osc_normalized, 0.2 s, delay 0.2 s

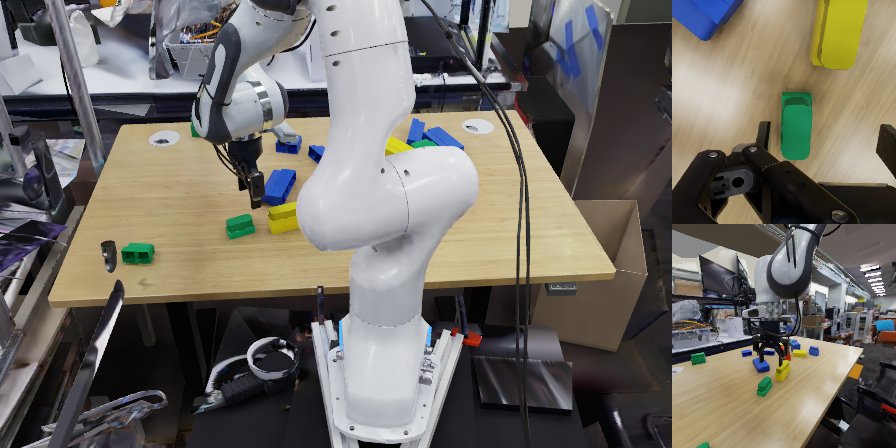R 434 320 104, 0 1 -100, -84 -54 0, 76. Camera -683 -9 917, 78 9 -61, 11 -99 -1

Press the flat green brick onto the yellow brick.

[-0.010, 0.035, -0.050, -0.007, 0.001, 0.006, -0.73]
